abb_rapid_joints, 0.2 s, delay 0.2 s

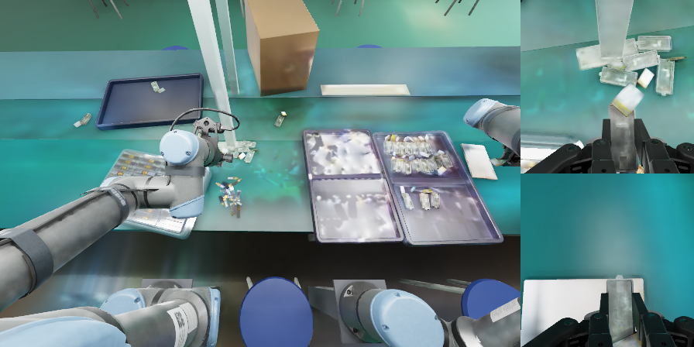R joints -124 -126 -87 -46 70 61, 473 -897 85, -5 -39 -92, -99 13 0, 22. L joints -90 -89 -139 -15 85 8, 468 152 123, 46 -8 -88, -17 -99 1, 22. Camera 77 -2 766, 45 1 -89, 0 -100 -1
T_ROB_R: MoveAbsJ [-124.4,-125.9,-86.9,-46.2,69.7,60.6], vmax, fine, tool0;
T_ROB_R: g_MoveTo 22.3;
T_ROB_L: MoveAbsJ [-90.0,-89.2,-138.5,-14.6,85.3,7.8], vmax, fine, tool0;
T_ROB_L: g_MoveTo 22.4;

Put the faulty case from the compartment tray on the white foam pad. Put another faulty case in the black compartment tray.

T_ROB_R: g_MoveTo 0.4;
T_ROB_L: MoveAbsJ [-112.9,-107.0,-126.8,-8.1,93.4,-7.2], vmax, fine, tool0;
T_ROB_L: g_MoveTo 0.1;
